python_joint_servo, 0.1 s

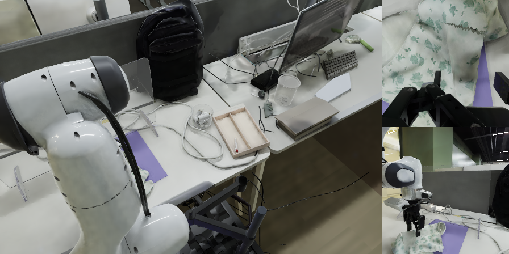R joints -2 16 1 -155 1 172 10, 392 -6 56, -1 0 -100, 20 98 0, 70. Camera -211 -25 981, 58 -33 -75, -50 -87 0
arm.servo_j([-0.029, 0.283, 0.020, -2.710, 0.009, 3.001, 0.169])
arm.gripper.move(0.070)

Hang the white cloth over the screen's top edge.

arm.servo_j([-0.021, 0.317, 0.012, -2.700, 0.003, 3.026, 0.173])
